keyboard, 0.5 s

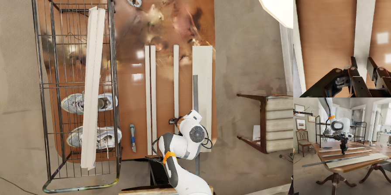R 287 1109 -230, 0 100 0, -100 0 -2, 24. Camera 1122, 9 99 -9, 100 -9 0

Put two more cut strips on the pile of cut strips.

> a14 r22 s1 i1 x24
